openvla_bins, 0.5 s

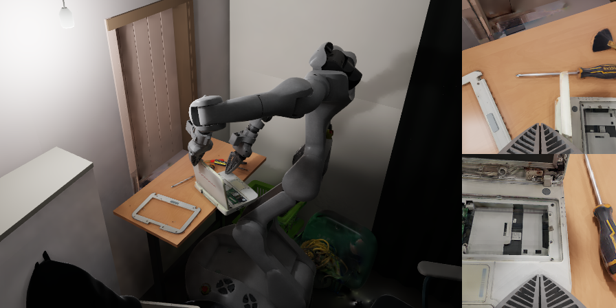R -16 87 2122, -49 83 26, -59 -53 61, 0. L -162 40 1903, -23 58 78, 81 -33 49, 0. Camera 1308, 0 -83 -56

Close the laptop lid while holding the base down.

128 128 128 128 128 128 0 147 118 138 128 128 128 0
